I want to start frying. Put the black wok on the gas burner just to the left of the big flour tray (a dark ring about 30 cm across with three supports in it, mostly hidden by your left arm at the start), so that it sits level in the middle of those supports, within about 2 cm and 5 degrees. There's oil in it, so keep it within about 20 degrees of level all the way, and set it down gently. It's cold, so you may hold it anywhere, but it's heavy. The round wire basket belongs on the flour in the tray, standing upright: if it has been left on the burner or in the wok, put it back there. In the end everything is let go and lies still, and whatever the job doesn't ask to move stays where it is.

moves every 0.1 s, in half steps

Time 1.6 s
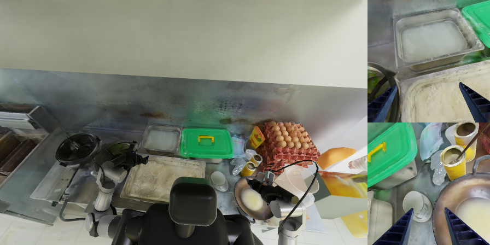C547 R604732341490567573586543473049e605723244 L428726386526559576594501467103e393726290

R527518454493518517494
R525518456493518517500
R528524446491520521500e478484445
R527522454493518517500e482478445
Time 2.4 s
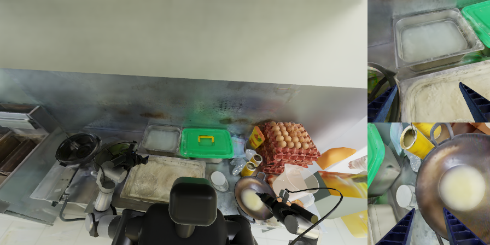C547 R614742322490572568563558448046e596722229 L428726386526559576594501467103e393726290

R528530446491520519500e477480459
R527528450491518517500
R525528452493518517500
R526532446491520519500
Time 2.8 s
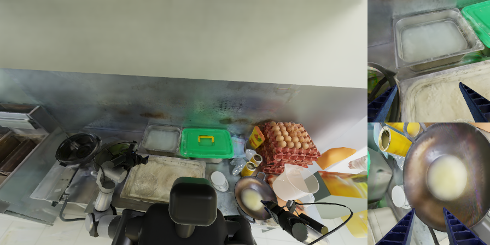C547 R619748311490575565548561437046e592719223 L428726386526559576594501467103e393726290

R525528452493518517500e486482475
R525524454493518517500e490478475
R523528452491518517500
R519526459493516517500
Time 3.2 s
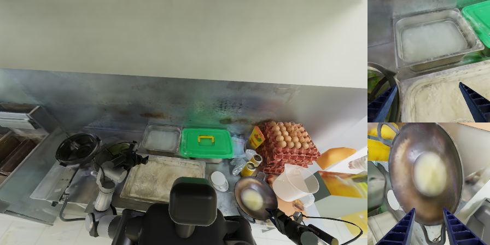C547 R624753302489577563532563429046e590716219 L428726386526559576594501467103e393726290

R512518471497510510500
R510514477497508508500
R511512479497508508500e501480488
R511512479497506508500e503478486
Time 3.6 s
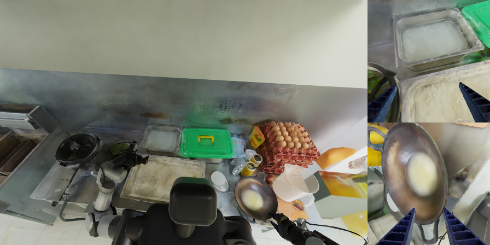C547 R626756297488578562523563426046e589715217 L428726386526559576594501467103e393726290

R509512481496504506500
R505508488498504504500
R503506490498504504500
R503506490498504504500
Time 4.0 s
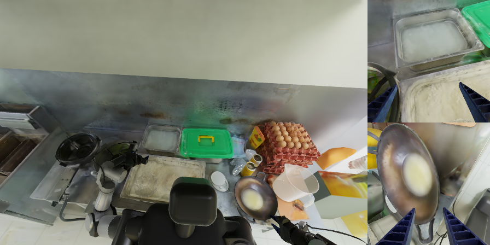C547 R628757295488578561519562424046e589713217 L428726386526559576594501467103e393726290

R503506490498504504500
R503506490
R501506492498502504500e501486492
R500504494e501486492
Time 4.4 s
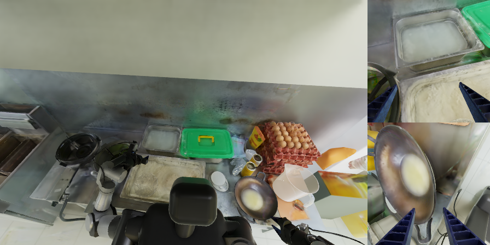C547 R628758293487578561517562424046e589712216 L428726386526559576594501467103e393726290

R502502496
hold
hold
hold
R497516512500496500500
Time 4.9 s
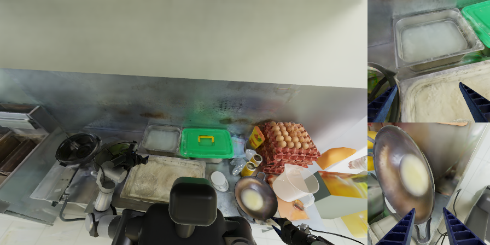C547 R628759293487578561517562423046e590712216 L428726386526559576594501467103e393726290

R496532524500494500500
R494540532500494500500
R494542534500494500500
R492542535
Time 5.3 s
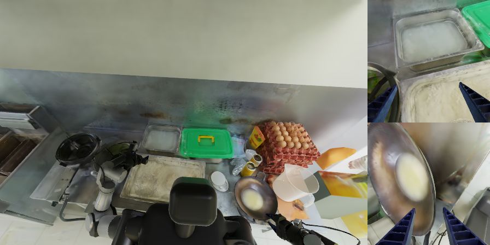C547 R627767299484579560520562424046e591716220 L428726386526559576594501467103e393726290

R492542533
R492540531
R492538529
R495520516500500500460
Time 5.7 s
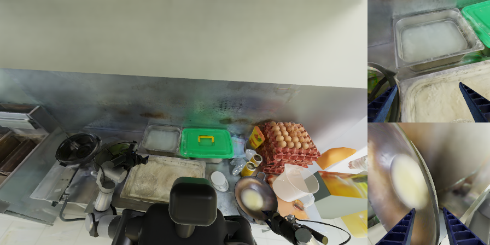C547 R626774305484579560520562424039e592719223 L428726386526559576594501467103e393726290

R496506504500500500460
R500500500500500500470
R500498502500500500489
R500496504502500500494
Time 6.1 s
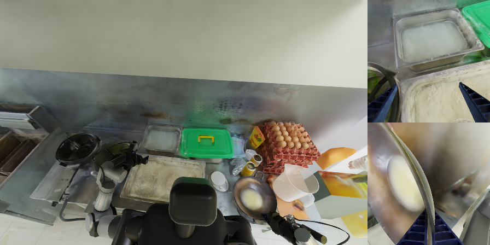C547 R626775305484579559520561424007e592720223 L428726386526559576594501467103e393726290

R500496504502500500494
R500496504502500500494
R494476496
R487456489
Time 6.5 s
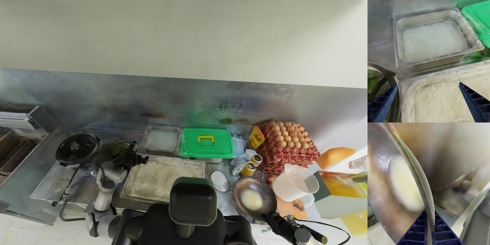C547 R625773304484579559520561424008e591718222 L428726386526559576594501467103e393726290

R480428477
R476408472
R474402468
R476404468
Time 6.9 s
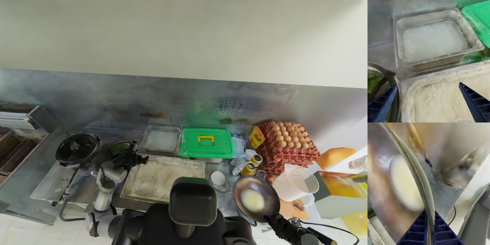C547 R619755298483579559520562424008e589712215 L428726386526559576594501467103e393726290

R482424473
R487442481
R493470490
R500488498
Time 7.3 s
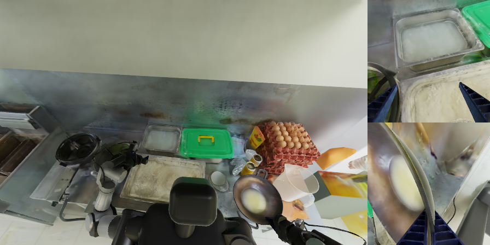C547 R616745294484579559521562424008e588707212 L428726386526559576594501467103e393726290

R504496500
R502496500
R502498502
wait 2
R491488515500494500493 L508496497496498496494
R478478528500488502493 L514490493491496493494
R465468541500482502493 L520484493489494491486
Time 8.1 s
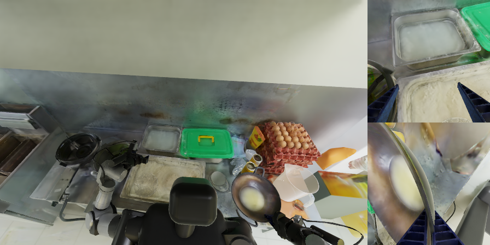C547 R613742298480579558524562425008e591705214 L429725385526562574595496470096e393724292

R461466545500478500493e543468517 L524484492487492489489
R463468543500478500493e541466517 L524484492489494491494e479462517
R463472541498480500493 L521484491489494491487e473454512
R461470545500480500493 L521488491487494491488
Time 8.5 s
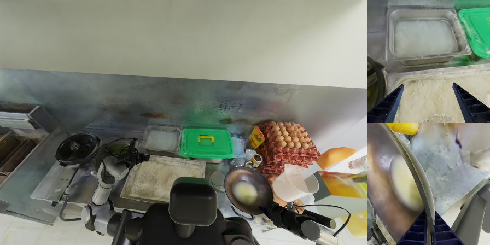C547 R605735307471579554535561429008e600700218 L434721383528566570596486476079e390717296

R457466549502478502493 L523486490485494491493
R474478532500486502493 L516488495491496493500e483462509
R470484534500488500493 L516488495491496493488e478456502
R461484543500486500493 L517490489485492491488
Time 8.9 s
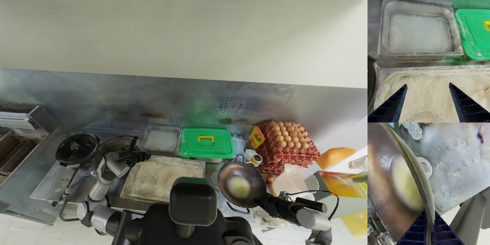C547 R598730315465579551542562434009e607696225 L438719381529570566596477482068e387710300

R449478550500482500493 L523484490487492489493
R470488530500488500493 L516490495491496493500
R468494532502490500493 L514490495492496495488e482456501
R457496541500490500493 L519486491487494491488e480444501
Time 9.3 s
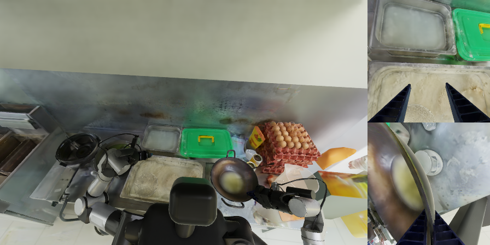C547 R590727323460578547547562438009e613693232 L442716379531573561594469488056e386704303

R445494550500488500493 L521484491487492489493
R466498530500492500493 L514490497491494493500
R466500530502494500493 L514490495492496495489
R455500541500494500493 L519488491487494491489e492462505
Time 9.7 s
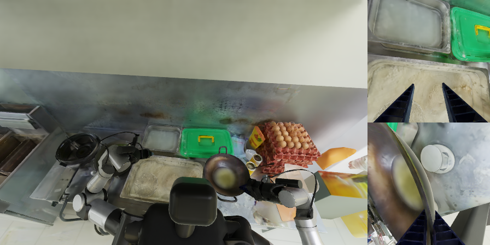C547 R581727330457578545551562440009e618689240 L446714378534575557592462495045e385698305

R445498548502490500492 L523486490487494489494e492456505
R464500531502492498492 L512492495491494493500
R466502532500494498492 L514494495491494493500
R455502543500492498492 L522492492487494491500
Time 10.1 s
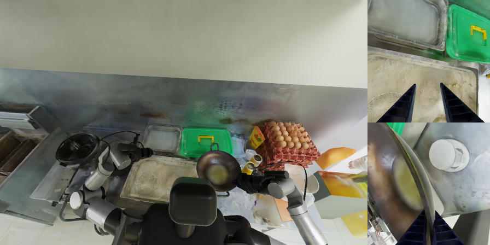C547 R571727338455579542554562443009e622682250 L450712376536577552590456503042e385693306

R447498550502490500492 L523490490487494489500e501474508
R466500532 L516492493491494493500e496476498
R468500532500496500492 L514494495491494493500
R457500543500494500492 L522494492487494489500
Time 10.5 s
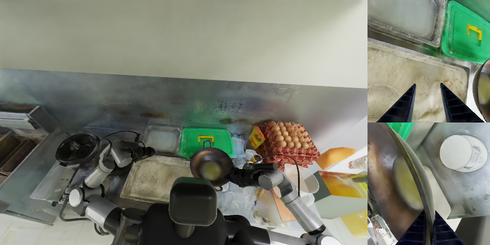C547 R562727345452578539557562446010e623673261 L454710375540578548586450510042e385689308

R447496550502492500492 L523494490487492489500
R468500534502494498492 L514496493491496493500
R468500534502494498492 L516494493491496493500e500484502
R457500545502492500492 L520494493487492491500e500480506
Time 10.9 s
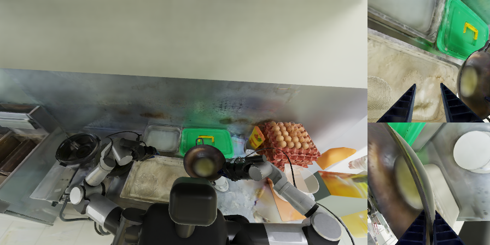C547 R552726353449578536560562450010e620660273 L458709373543579543582445519042e386688310

R451496551504492498491 L522492492487492489500
R474502536 L516494495491496493500
R472502534500494498491 L518494493491496493500
R457498545500492500491 L521494491487494489500
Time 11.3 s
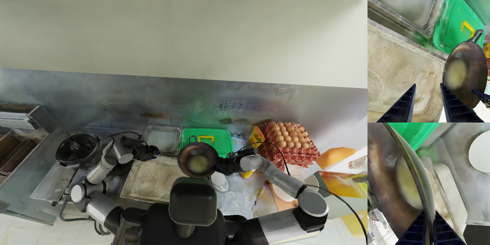C547 R543727360448579533563562452011e613648286 L462707371547579539577442527042e387686312

R450494556504492500491 L523494490487492489500
R469498538504494500491 L516496493491494493500e502490504
R468498536502494498491 L518500495492496495500e502492504
R457496545502492498491 L522502496489494493500
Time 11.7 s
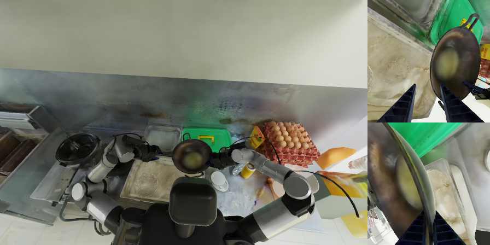C547 R535727368446579530565561456011e605644298 L466707370550579535572440535042e388686313

R451492549504492500491 L524502496489496491500
R461496543504494500490 L524510500491496493500
R467496538502494500490 L526518504494496494500
R482494525 L527526508
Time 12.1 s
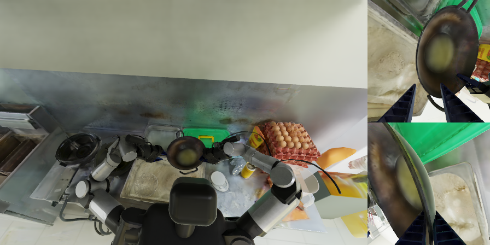C547 R526727375445579528567562459011e598644307 L471710370552579532568438540042e390688316

R497494512 L529532510498500498500
R504496506 L529538512
R502496504 L527538514
R502496504 L519524507
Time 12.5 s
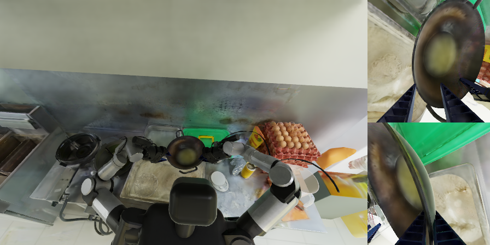C547 R526727375445579528567562459011e598644308 L476717373553579532567438541042e393692318

R502496506 L517520507
R502496506 L517522511
R502496504 L517524507
L510516505
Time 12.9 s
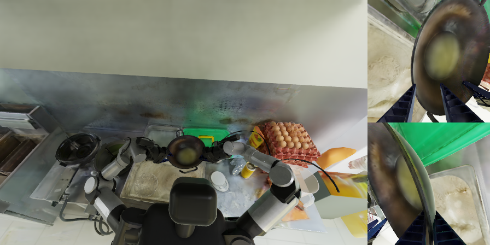C547 R526726376445578529567562459011e598644308 L479721374553579532567438540042e395694320

L508514505
L508514505
L508512503
L506510504
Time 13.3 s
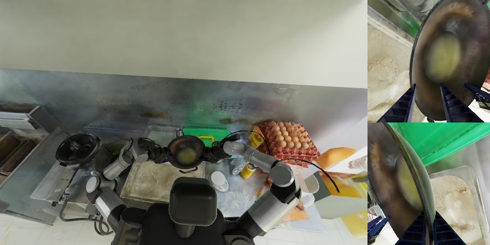C547 R526726376445578529567562460011e598644308 L481723375553579532567438540042e396696320

L506510504
L506510504
L506508504
L504506502500500500460
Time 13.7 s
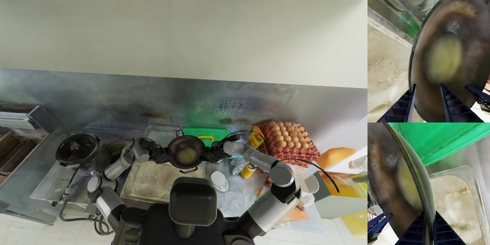C547 R526726376445578529567562460011e598644308 L481725376553579532568439541035e396697321

L502502502500500500460
R498502498 L504496500500500498472
R493504492 L510492499502502496490
R491504491 L514490499
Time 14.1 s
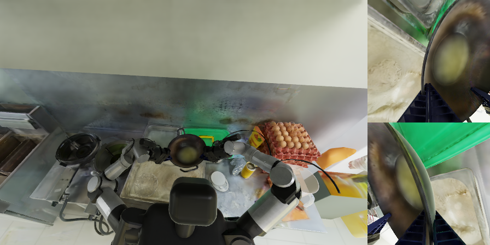C547 R527726377445578530567562460011e598644307 L480726376551580532568440542003e396697321

R491504491 L514490499
R491504493 L514488499
R491504493 L514488499
R491504493 L514488499
R491504491 L514488497
R491504491 L514488497
R491504493 L514488499
R491504493 L514490499
R491504491 L514490497
R493504490 L514488497
R493502492 L514488499
R491502493 L514488499
R491502493 L514488499
R491502493 L514488499
R491502493 L514488499
R491502493 L514488499502502494535
R491504493 L514488499502502494535
R493502492 L510492497502502498524
R498502496 L502498500500500500506
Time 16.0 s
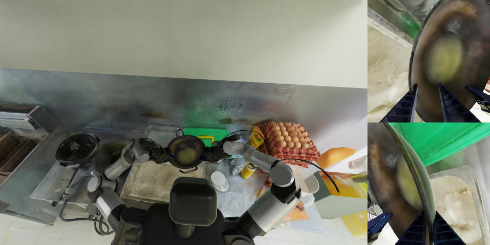C547 R526726376445578529567562460011e598644308 L482725376553579532567438541037e396697321

hold
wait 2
L500508498500500496500
L498514498498500494500
L496514498496500494500
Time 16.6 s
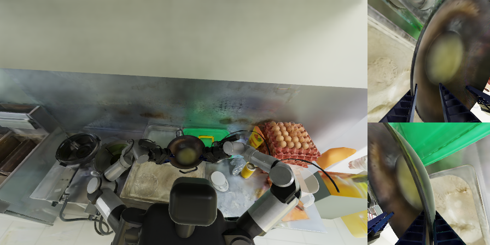C547 R526726376445578528567562460011e598644308 L482727376555578531566437541037e396698319

L498506500
L498508500
L498510500500500496500
L498510500498500494500
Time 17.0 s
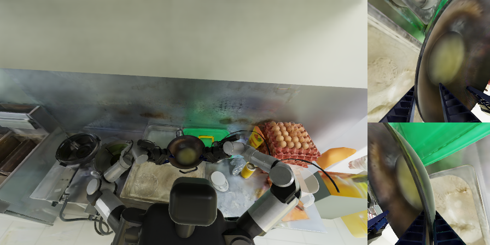C547 R526726376445578528567562460011e598644308 L481728376557576530564436542037e395700318

L498510498498500494500
L498506500
L498504500
hold
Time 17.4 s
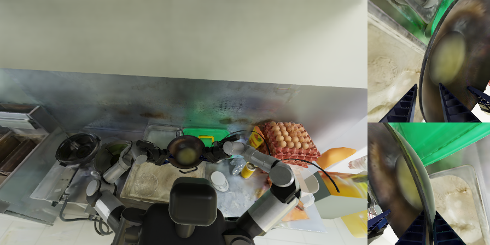C547 R526726376445578529567562460011e598644308 L481729376559576529563435543037e394701317

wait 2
L502504500498500498500
L504508502
L502508502
L500504500498502500462
